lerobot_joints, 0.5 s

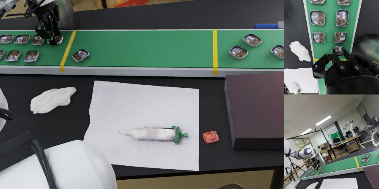R joints 35 50 -21 -83 22 129 98, 682 228 63, -1 0 -100, 100 -3 -1, 39. Camera -123 -204 748, 63 14 -76, 9 -99 -11
{"j1.pos": 35.1, "j2.pos": 50.2, "j3.pos": -21.3, "j4.pos": -82.9, "j5.pos": 22.1, "j6.pos": 128.9, "j7.pos": 98.0, "grip.pos": 44}

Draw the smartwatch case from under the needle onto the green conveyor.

{"j1.pos": 35.2, "j2.pos": 50.3, "j3.pos": -21.4, "j4.pos": -82.9, "j5.pos": 22.1, "j6.pos": 129.3, "j7.pos": 98.0, "grip.pos": 62}
